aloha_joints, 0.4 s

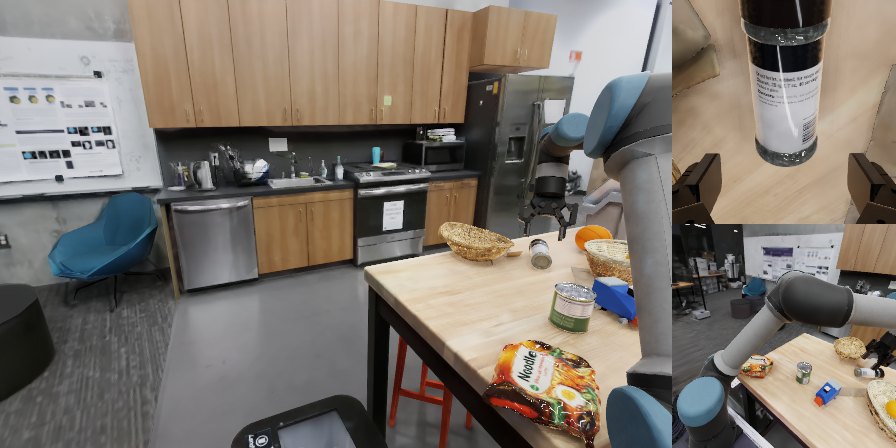R joints -228 -49 55 -71 -87 7, 549 -393 89, -24 35 -91, -83 -56 0, 68. Camera 76 510 399, 84 -45 -30, -48 -88 -2
[-3.983, -0.850, 0.955, -1.244, -1.515, 0.120, 0.80]

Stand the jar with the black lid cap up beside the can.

[-3.983, -0.834, 1.087, -1.391, -1.518, 0.112, 0.79]
